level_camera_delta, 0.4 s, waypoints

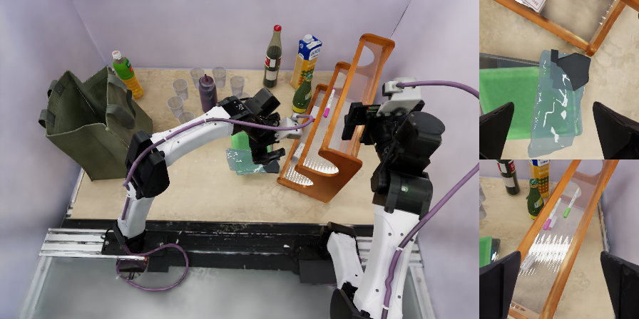R 311 522 391, 5 24 97, 100 -9 -3, 90. L 84 747 427, 53 84 5, 7 2 -100, 90. Camera 890, 0 89 46, 100 0 0

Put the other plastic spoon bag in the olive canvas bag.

R500500500500500500500 L536518487498519496501
